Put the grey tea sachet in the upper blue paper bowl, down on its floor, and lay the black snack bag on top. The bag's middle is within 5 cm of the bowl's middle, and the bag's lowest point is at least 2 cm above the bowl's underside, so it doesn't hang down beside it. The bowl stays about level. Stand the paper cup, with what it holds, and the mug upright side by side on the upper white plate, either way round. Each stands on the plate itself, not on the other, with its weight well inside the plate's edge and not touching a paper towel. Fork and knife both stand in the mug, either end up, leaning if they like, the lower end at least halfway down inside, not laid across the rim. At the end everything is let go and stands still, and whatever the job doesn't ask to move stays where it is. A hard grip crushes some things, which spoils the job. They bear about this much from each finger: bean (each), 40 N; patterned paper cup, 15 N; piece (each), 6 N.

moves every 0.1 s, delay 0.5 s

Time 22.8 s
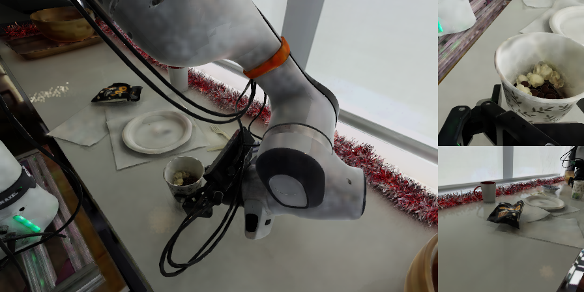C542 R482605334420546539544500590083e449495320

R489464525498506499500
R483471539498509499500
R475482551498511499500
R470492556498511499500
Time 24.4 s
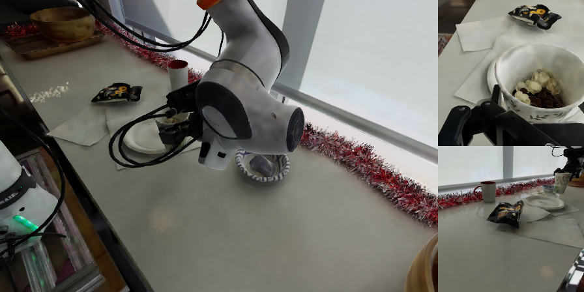C542 R470590374433543561567499574083e430477328

R487501511496506498500
R490501505496505498500
R493501501496504498500
R494500500496503498500
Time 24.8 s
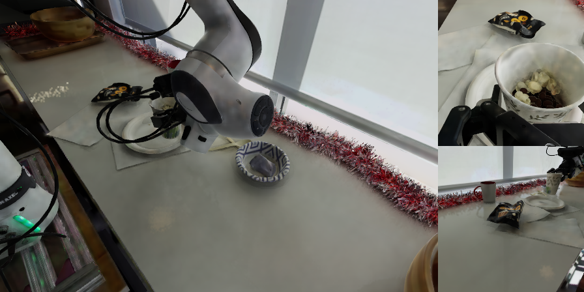C542 R464590389440543567574499567083e424474331

R494500500496503498500
R494501500496503498500
R494500500496502498500
R495499500497501498500
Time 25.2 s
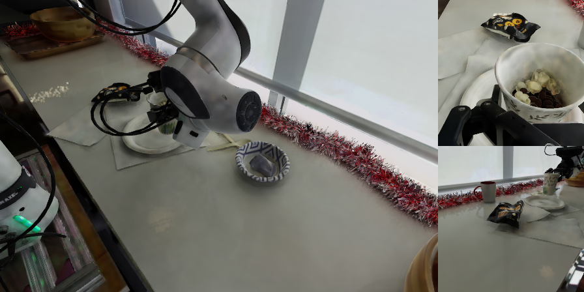C542 R462590392442543569576499565083e422472331

R497499501
hold
hold
hold
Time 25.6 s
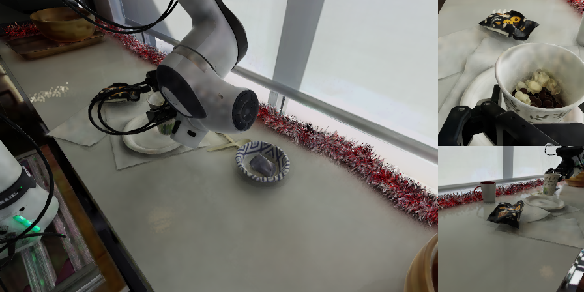C542 R462591391444545569578500563083e420471331

R501502500
R501502500
R501502500
R501502500
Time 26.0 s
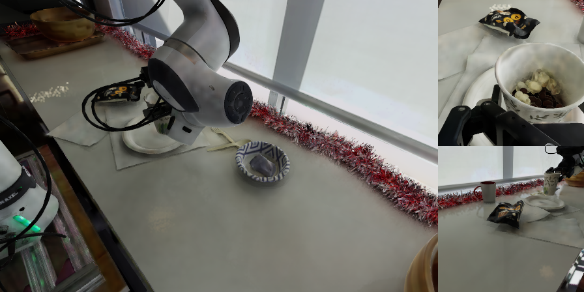C542 R461590392445548569578500563083e417470331

R501502500
R501502500
R501502500
hold
R502500500
R502500500
R503499500
R502499500
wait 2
